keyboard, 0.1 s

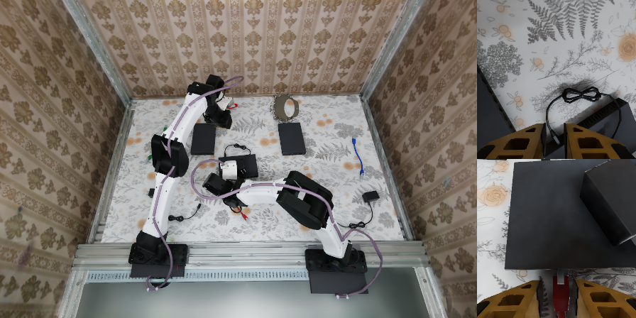R -61 944 447, -7 74 67, 100 2 9, 24. L -78 858 654, 31 94 12, 90 -25 -36, 14. Camera 975, -2 86 50, 100 3 0

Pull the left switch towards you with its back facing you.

L> a3 f1 w8 i3 e2 j2 z6
